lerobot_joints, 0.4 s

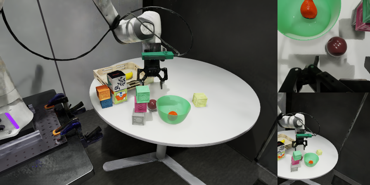R joints 0 35 -9 -109 -19 134 -53, 578 -144 99, -17 -30 -94, -87 49 0, 85. Camera 119 -682 521, 49 69 -53, 82 -57 0
{"j1.pos": 0.2, "j2.pos": 35.0, "j3.pos": -9.0, "j4.pos": -109.2, "j5.pos": -18.7, "j6.pos": 134.1, "j7.pos": -53.1, "grip.pos": 96}

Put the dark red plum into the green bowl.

{"j1.pos": -0.9, "j2.pos": 39.4, "j3.pos": -9.6, "j4.pos": -109.0, "j5.pos": -18.7, "j6.pos": 138.1, "j7.pos": -53.5, "grip.pos": 79}
